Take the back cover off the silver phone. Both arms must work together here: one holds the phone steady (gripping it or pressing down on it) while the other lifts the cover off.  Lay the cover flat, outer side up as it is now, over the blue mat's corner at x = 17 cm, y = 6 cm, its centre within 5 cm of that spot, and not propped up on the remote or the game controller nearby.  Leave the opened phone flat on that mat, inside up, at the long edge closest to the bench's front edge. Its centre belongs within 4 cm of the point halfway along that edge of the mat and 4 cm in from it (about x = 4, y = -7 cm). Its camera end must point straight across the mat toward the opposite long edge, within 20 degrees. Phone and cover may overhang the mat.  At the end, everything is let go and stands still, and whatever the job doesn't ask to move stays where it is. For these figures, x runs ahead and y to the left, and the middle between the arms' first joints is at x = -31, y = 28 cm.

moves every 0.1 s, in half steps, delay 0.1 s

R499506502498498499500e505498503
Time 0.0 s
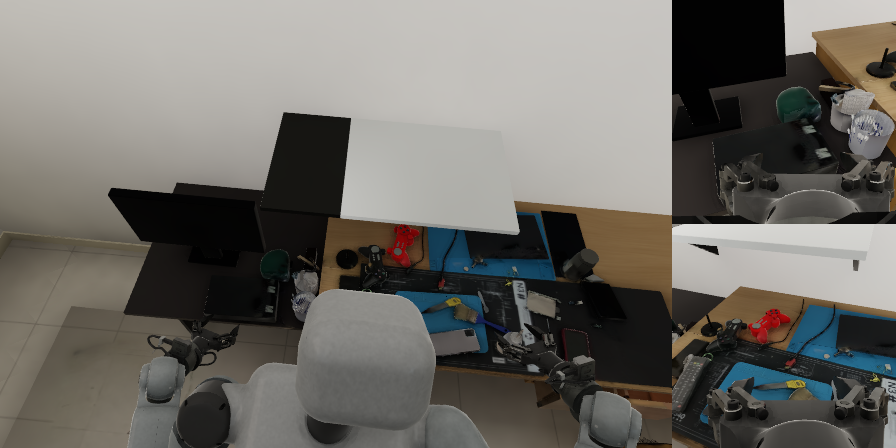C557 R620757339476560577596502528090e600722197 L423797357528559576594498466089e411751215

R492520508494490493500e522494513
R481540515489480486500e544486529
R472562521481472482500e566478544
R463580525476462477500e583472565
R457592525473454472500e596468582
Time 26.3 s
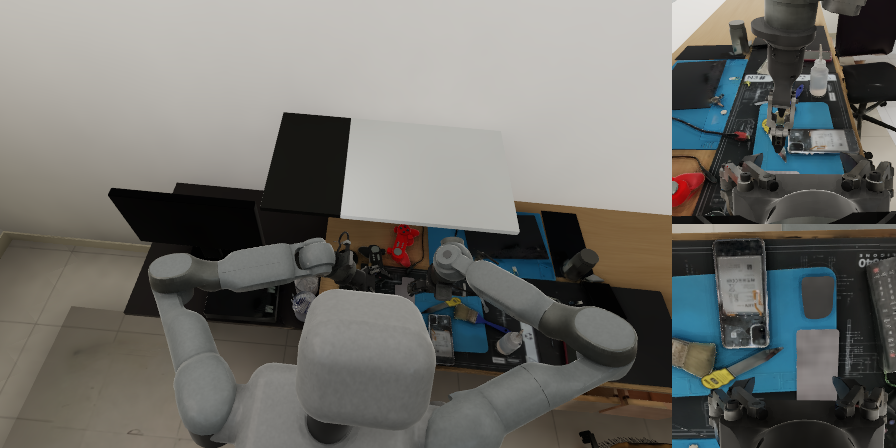C557 R577800378501599513401500510088e632689305 L548779373581559495495499400089e405726354

hold
hold
hold
hold
hold
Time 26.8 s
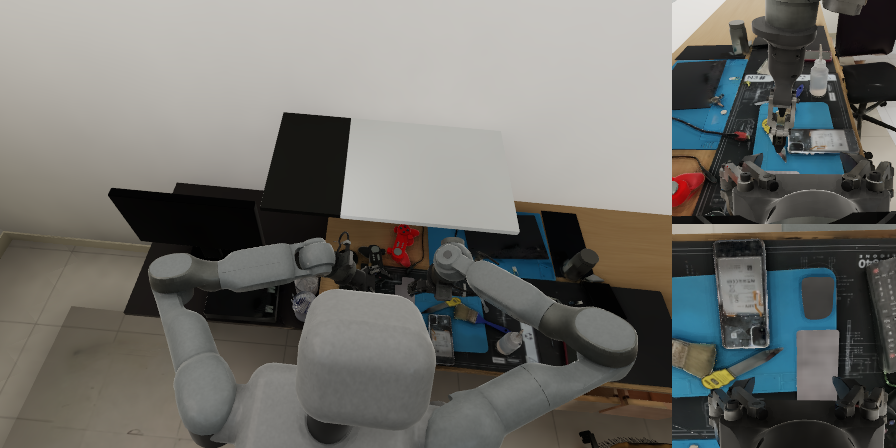C557 R577800378501599513401500510088e632690304 L548779373581559495495499400089e405726354

hold
hold
hold
hold
hold
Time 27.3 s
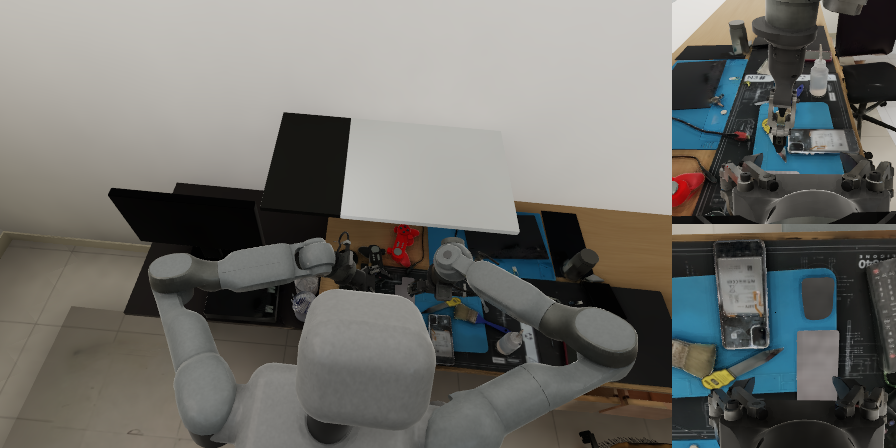C557 R577800377501599512401500510088e632690304 L548779373581559495495499400089e405726354

hold
hold
hold
hold
hold
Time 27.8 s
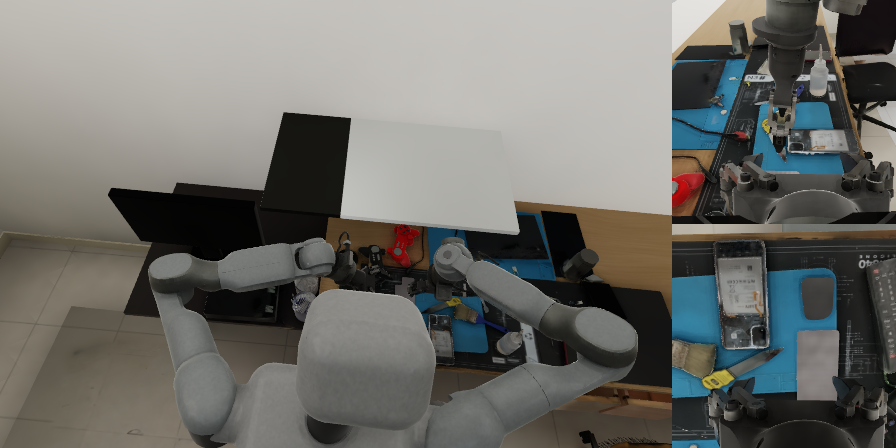C557 R577800377501599512401500510088e632690304 L548779373581559495495499400089e405726354

done
